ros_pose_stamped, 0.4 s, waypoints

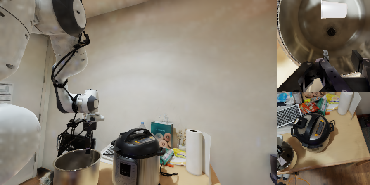R 488 210 191, 1 -2 -100, 78 63 -1, 45. Camera -31 -299 487, 92 38 8, 37 -93 4
pose: {position: {x: 0.4876, y: 0.2100, z: 0.1911}, orientation: {x: 0.430, y: 0.903, z: -0.008, w: 0.007}}
gripper: {position: 0.0455}

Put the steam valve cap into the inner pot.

pose: {position: {x: 0.4808, y: 0.2119, z: 0.2938}, orientation: {x: 0.430, y: 0.903, z: -0.002, w: 0.000}}
gripper: {position: 0.0461}
